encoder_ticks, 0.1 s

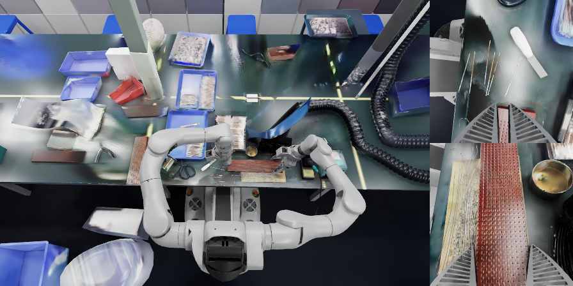R joints -44 -78 -52 -98 18 -12 73, 450 -300 26, 1 43 -90, 100 -3 0, 76. L joints -16 17 104 -99 90 -76 8, 422 -6 82, 2 -2 -100, 99 14 2, 14. Camera -110 17 1393, 46 2 -89, 1 -100 -2
1543,1158,1458,931,2251,1908,2875,76,1862,2247,3234,921,3073,1184,2135,14

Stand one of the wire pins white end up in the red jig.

1543,1158,1458,931,2251,1908,2875,72,1823,2197,3276,921,3119,1225,2213,14
